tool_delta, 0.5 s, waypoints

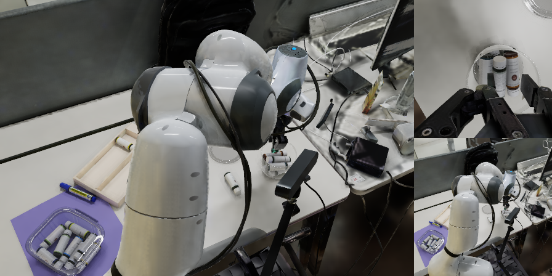R 209 879 756, 0 100 0, -11 0 99, 33. Camera 1002, 0 75 66, 100 0 0

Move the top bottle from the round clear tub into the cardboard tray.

R499499561500500494501
